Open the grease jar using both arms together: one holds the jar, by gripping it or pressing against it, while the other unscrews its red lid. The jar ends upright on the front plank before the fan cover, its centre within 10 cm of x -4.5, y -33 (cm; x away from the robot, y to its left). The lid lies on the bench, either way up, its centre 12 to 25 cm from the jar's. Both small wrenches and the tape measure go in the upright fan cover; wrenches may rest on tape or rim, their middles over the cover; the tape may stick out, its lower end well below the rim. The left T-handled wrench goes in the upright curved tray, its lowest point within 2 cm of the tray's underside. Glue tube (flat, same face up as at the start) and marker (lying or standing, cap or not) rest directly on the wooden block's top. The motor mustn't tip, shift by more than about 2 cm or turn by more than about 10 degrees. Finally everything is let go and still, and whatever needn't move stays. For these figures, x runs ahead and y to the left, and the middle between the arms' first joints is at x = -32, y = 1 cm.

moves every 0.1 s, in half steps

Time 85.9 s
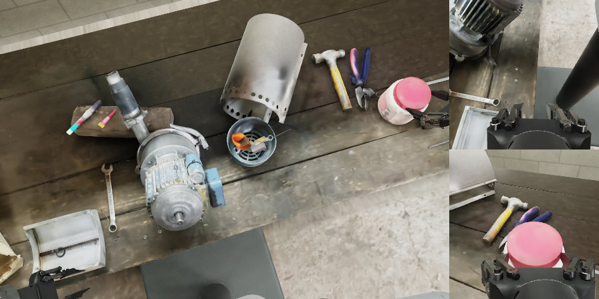C574 R634740354454564561581500559086e626663230 L421720236546587518537500407040e393579175

R499498504502500501460
R499498502502500501460
R498498501500500500460
hold
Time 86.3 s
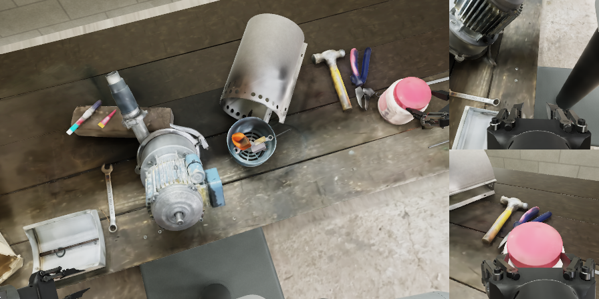C574 R634740354455564562581500559086e626663230 L421720236546587518537500407040e393579175

hold
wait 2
R493472502
R488446505
R481444503504496501490
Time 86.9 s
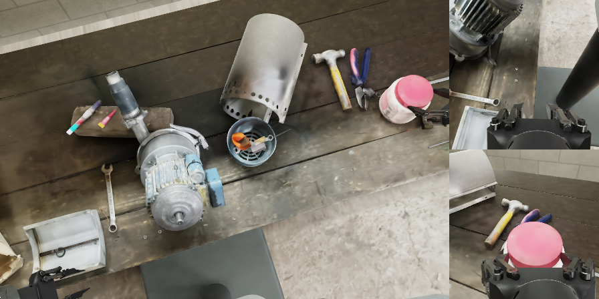C574 R633735354455565561580501559086e626664228 L421720236546587518537500407040e393579175

R476462495504494501490
R464482473502492501490
R449488461502488501490
R462492471501492502490
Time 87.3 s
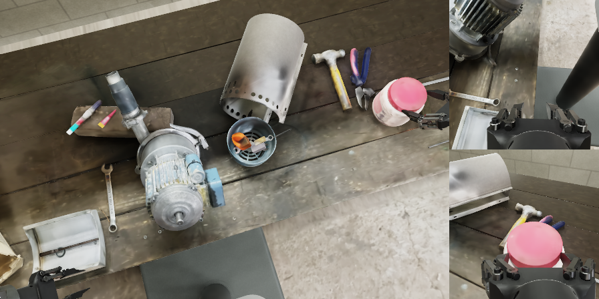C574 R625732349451564559577500564086e627667221 L421720236546587518537500407040e393579175

R462494471499490502490
R453492462500486500490
R449492461502486501490
R451494459502486501490
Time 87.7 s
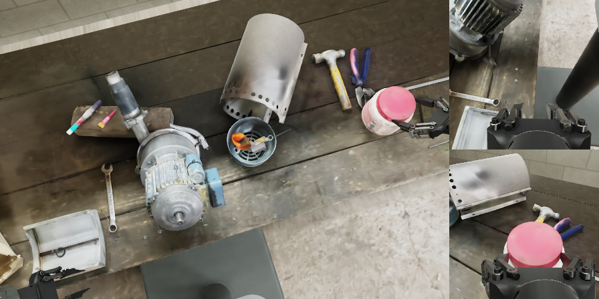C574 R617731342446565554571500571086e627668216 L421720236546587518537500407040e393579175

R446496454500482500490
R449496459500484500490
R449496461502482501490
R446496456502478501490
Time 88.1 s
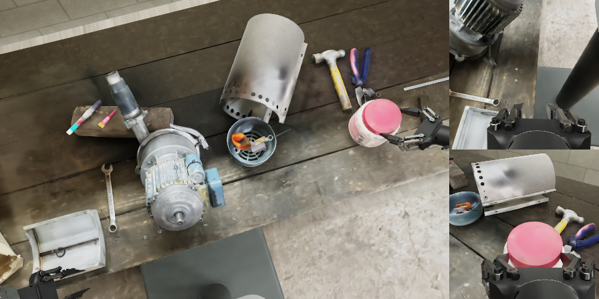C574 R606731333439565546561500580086e626669211 L421720236546587518537500407040e393579175

R451498459499482502490
R451498459500482500490e502484486
R446498456500478500490e502478486
R450500457500480500490
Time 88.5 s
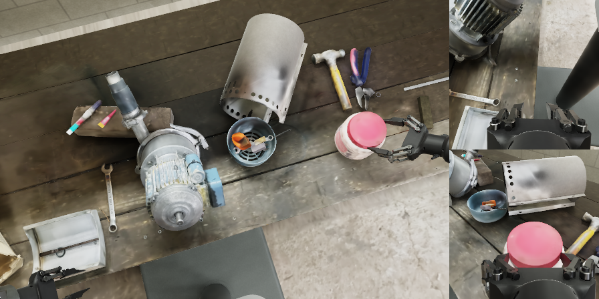C574 R596731325433564537549500587086e626667208 L421720236546587518537500407040e393579175

R449500459500482500490
R446500454500480500490
R449498459500482500490
R449500459500486500490e500478485
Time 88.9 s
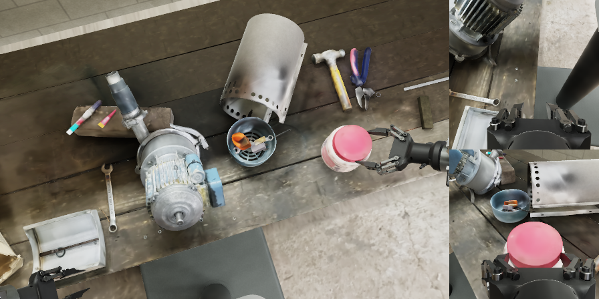C574 R585731316429565529538500593086e626666205 L421720236546587518537500407040e393579175

R446500456502484501490e501474482
R450504455499486502490
R450504455498488501490
R445502453500488500490
